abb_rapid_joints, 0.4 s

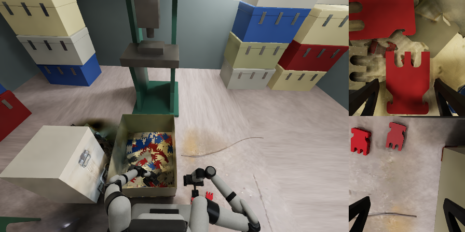R joints 4 72 -2 -142 -29 -54 -91, 300 -193 291, 2 -2 -100, -2 100 -2, 89. L joints -37 27 -70 -57 -25 -22 -50, 370 121 66, -21 -26 -94, -77 64 0, 67. Camera -45 -35 1349, 69 -1 -72, 2 -100 3
T_ROB_R: MoveAbsJ [3.6,72.0,-1.8,-141.6,-29.2,-54.4,-91.2], vmax, fine, tool0;
T_ROB_R: g_MoveTo 89.2;
T_ROB_L: MoveAbsJ [-37.2,26.8,-70.1,-56.5,-25.0,-21.5,-50.0], vmax, fine, tool0;
T_ROB_L: g_MoveTo 67.3;

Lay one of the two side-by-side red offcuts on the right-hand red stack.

T_ROB_R: g_MoveTo 89.8;
T_ROB_L: MoveAbsJ [-36.7,26.2,-70.5,-56.3,-26.1,-20.5,-49.1], vmax, fine, tool0;
T_ROB_L: g_MoveTo 63.1;
